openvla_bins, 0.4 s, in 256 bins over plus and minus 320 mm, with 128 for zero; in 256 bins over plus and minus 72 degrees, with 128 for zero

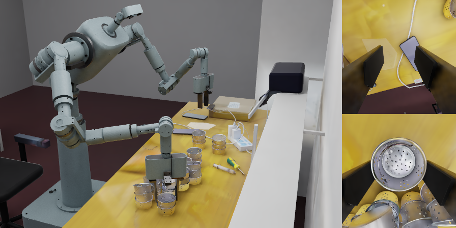R -19 327 1512, 0 96 29, -99 5 -16, 74. L 186 -53 2229, 0 94 34, -64 26 -72, 50. Camera 887, 0 -94 -34

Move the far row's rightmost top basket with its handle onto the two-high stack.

128 124 127 128 128 128 202 128 128 128 128 128 128 145
